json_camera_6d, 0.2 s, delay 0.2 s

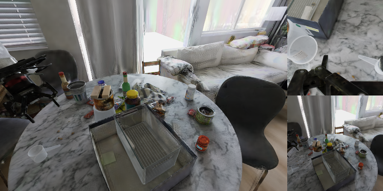R -358 70 482, 58 80 19, -64 58 -51, 83. Camera 504, 1 -82 -58
{"arm": {"position": [-0.358, 0.070, 0.482], "rotation": [0.515, -0.175, -0.839, -0.635, 0.579, -0.511], "gripper": 0.083}}

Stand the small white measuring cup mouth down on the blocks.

{"arm": {"position": [-0.394, 0.114, 0.476], "rotation": [0.493, -0.403, -0.771, -0.470, 0.623, -0.626], "gripper": 0.084}}
